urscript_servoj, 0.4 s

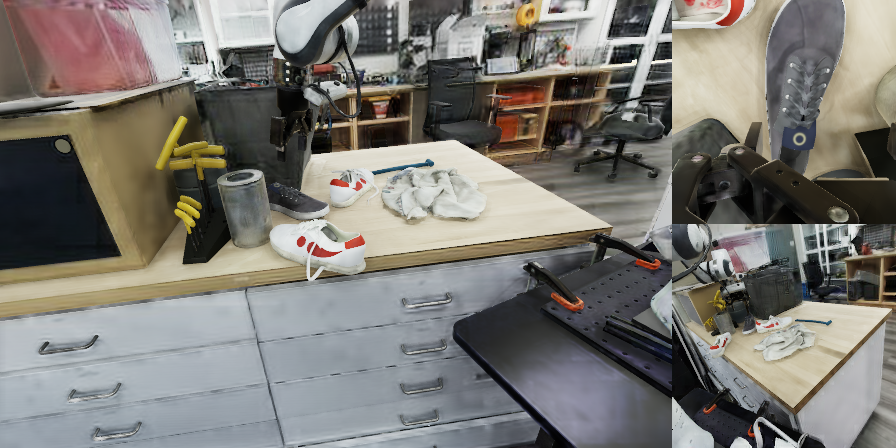R joints 15 43 16 -78 -10 130 -8, 691 359 160, 14 11 -98, -63 78 0, 88. Camera -88 593 384, 81 -35 -47, -43 -90 -7
servoj([0.2684, 0.7513, 0.2754, -1.3598, -0.1804, 2.2619, -0.1419])
rq_move(0)

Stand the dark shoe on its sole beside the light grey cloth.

servoj([0.2639, 0.7767, 0.2347, -1.5005, -0.1767, 2.6084, -0.0713])
